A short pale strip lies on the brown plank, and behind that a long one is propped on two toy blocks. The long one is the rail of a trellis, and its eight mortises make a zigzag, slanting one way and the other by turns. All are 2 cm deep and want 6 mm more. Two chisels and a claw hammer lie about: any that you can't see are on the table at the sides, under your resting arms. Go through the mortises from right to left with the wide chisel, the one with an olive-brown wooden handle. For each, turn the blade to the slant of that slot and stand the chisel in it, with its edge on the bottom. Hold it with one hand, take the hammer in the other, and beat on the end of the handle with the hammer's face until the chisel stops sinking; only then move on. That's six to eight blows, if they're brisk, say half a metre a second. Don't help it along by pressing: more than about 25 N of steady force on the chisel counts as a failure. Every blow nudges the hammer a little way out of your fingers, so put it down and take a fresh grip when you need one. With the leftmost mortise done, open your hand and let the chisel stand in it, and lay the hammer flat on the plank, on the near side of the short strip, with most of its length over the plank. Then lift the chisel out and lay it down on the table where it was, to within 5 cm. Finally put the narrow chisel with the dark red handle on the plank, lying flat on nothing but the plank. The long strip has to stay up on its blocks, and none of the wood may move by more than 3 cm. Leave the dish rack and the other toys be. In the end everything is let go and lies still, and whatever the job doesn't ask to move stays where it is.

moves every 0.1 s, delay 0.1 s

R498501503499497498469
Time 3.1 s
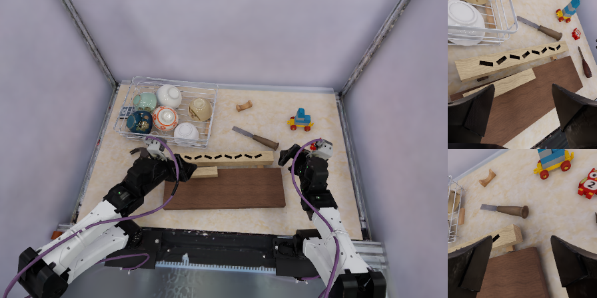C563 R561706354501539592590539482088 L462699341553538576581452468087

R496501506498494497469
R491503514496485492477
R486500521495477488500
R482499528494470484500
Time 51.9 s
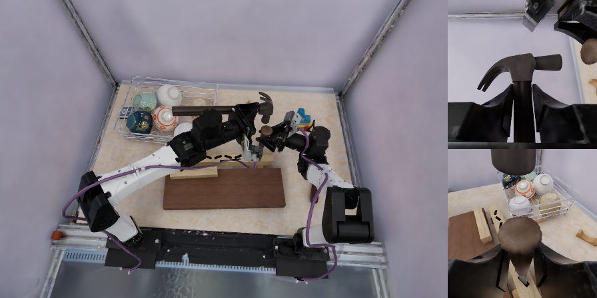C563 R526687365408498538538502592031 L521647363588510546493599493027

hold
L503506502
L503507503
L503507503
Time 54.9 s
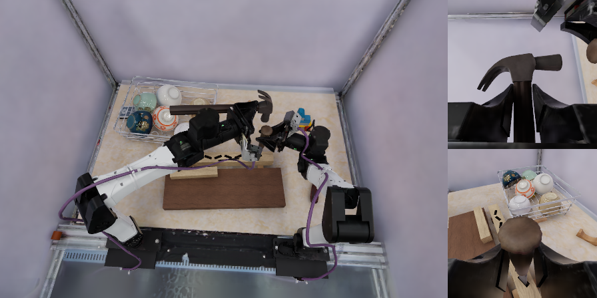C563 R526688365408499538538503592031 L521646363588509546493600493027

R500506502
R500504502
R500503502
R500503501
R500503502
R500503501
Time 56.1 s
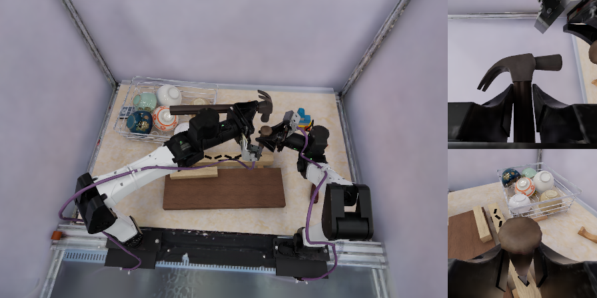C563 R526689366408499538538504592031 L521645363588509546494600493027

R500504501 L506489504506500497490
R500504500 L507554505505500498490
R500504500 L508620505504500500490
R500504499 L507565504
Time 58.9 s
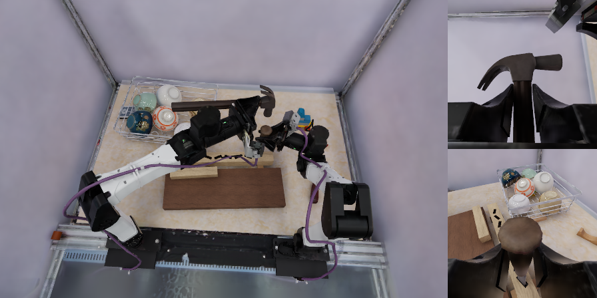C563 R526689366407498538538503593030 L522642365588504547497600497027

L500498498
L500498498
L500498498
L500498499
R501496498500500500490 L500498499
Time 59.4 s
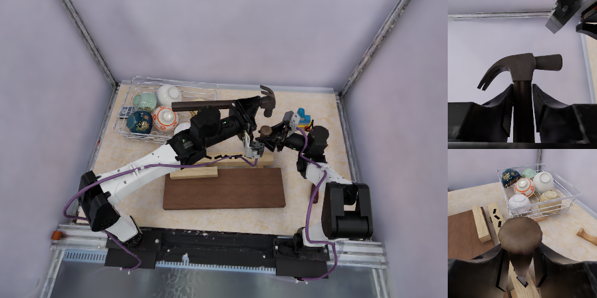C563 R526689366407498538538502593030 L522642365588504547497600498027

R501491497502500500490 L500498499
R501491497 L499498499
R500491497 L499498499
R500491498
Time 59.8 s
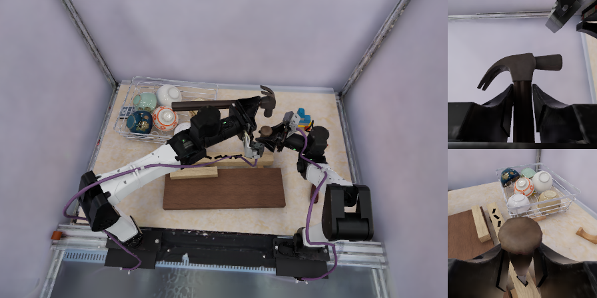C563 R526689365408499539539502592030 L522642364588504546496600498027

R500491498
R500491498
R500491498
R500491498
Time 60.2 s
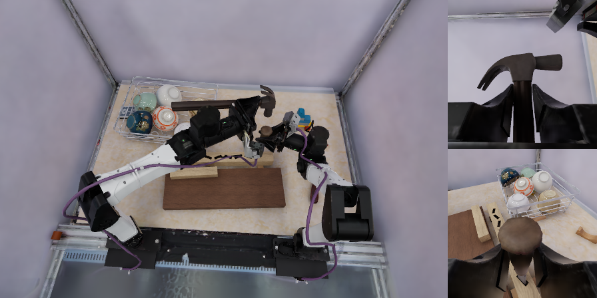C563 R526689365408499539539502592030 L522641364588504546497600498027

R499491499
R499492498
R499492499
R500492499
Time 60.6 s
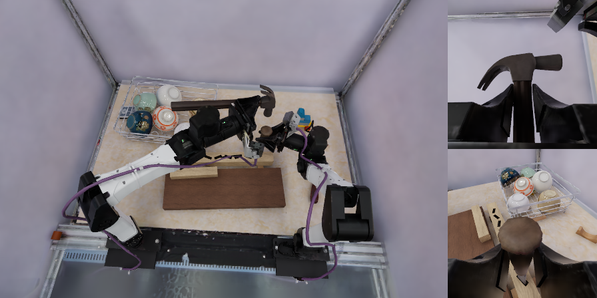C563 R526689365408499539539503592030 L522641364588504546497600498027

R500492499503499501490
R499492499503499500490
R499492499503499500490
R499493500504499500490
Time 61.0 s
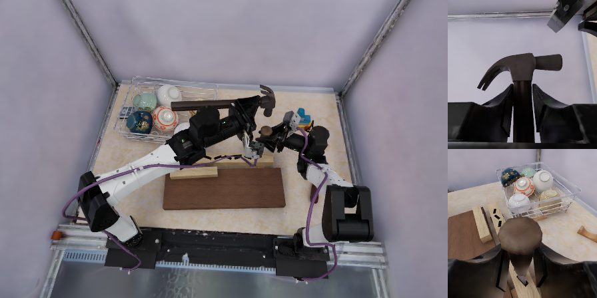C563 R526689365408499539539504592030 L522641364588504546497600498027

R500494501504500500490
R500496502503500500490
R500496502503500500490
R500497502503500500490
R500497502503500500490
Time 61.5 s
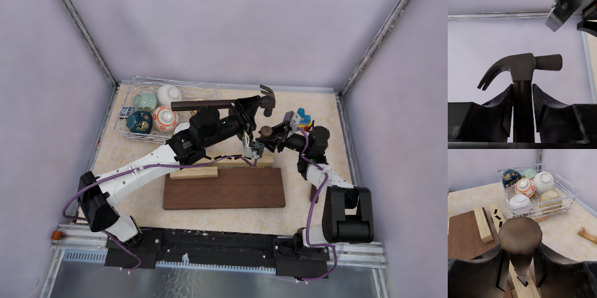C563 R526688364408499538538503592030 L522641364588504546497600498027

R500497503
R501498503
R501499503
R501500503
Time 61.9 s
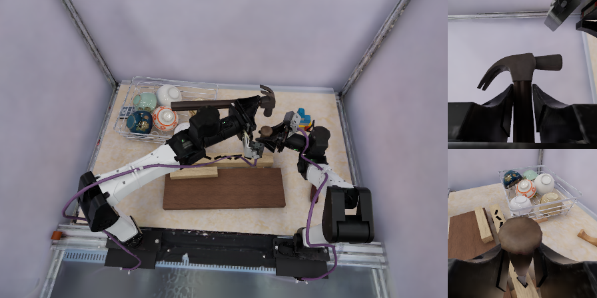C563 R526687364407498538537502593030 L522641364588504546497600498027

R500500503
R500500503
R501500503
R501497502 L499499500
R501494500503501500490 L497497499
R500488497505501500490 L495495498
R500483494507501500490 L494493497
R500476491509501500490 L492489497500499499490
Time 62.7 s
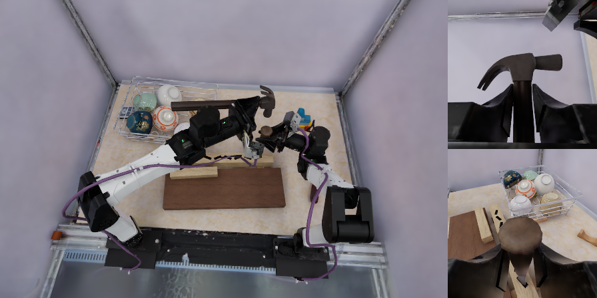C563 R526687364407498537537502593030 L522642364588505546496600497027

R501471489511501500490 L491487496
R501472488511501500490 L492487497
R501476488509501500490 L493489499
R500483492505502500490 L495492500
